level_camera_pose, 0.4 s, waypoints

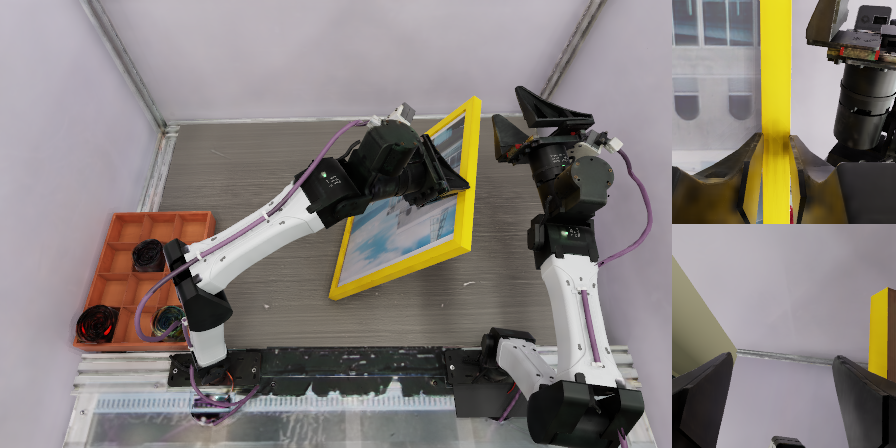R 288 513 517, -12 -21 97, -14 97 19, 71. L 190 574 402, 79 40 47, 50 -86 -11, 20. Camera 954, -2 87 50, 100 2 0
R572628379488479597486597519071 L547644351579540547550414489020

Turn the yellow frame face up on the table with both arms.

R595633383518488598489598514070 L544662357553558562574433499000
